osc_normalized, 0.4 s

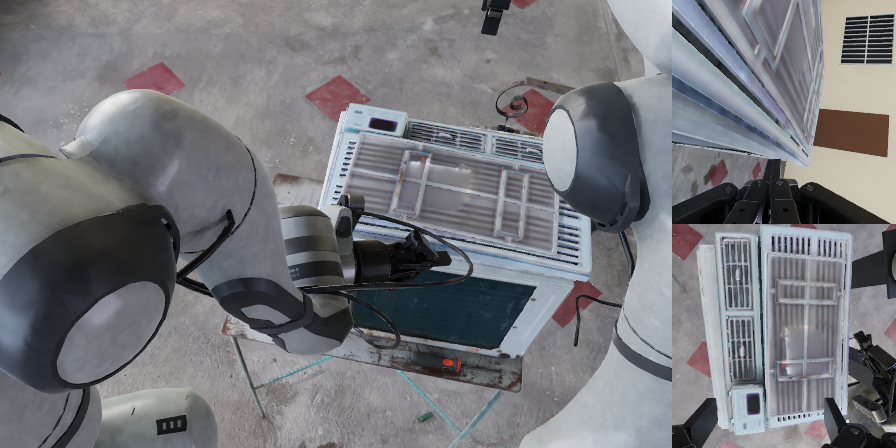R 595 -193 622, -25 8 -97, -95 20 26, 88. L 335 -137 374, 27 -91 -32, 14 -30 95, 0. Camera -114 30 1152, 55 0 -83, 0 -100 0

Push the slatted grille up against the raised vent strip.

[0.000, 0.000, 0.000, 0.000, 0.000, 0.000, -1.00, -0.070, 0.147, 0.309, -0.010, -0.008, -0.001, 0.08]
